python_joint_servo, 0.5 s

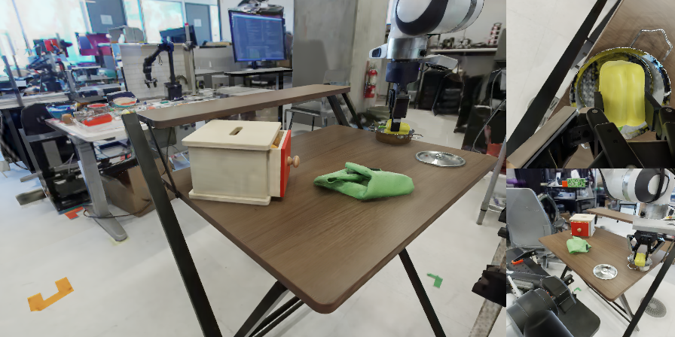R joints -23 47 4 -92 -5 138 -45, 650 -219 43, -2 0 -100, -49 87 1, 41. Camera 352 568 248, 69 -61 -39, -67 -74 -4
arm.servo_j([-0.396, 0.820, 0.078, -1.604, -0.089, 2.410, -0.783])
arm.gripper.move(0.041)

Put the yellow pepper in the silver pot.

arm.servo_j([-0.403, 0.836, 0.078, -1.610, -0.092, 2.446, -0.791])
arm.gripper.move(0.000)
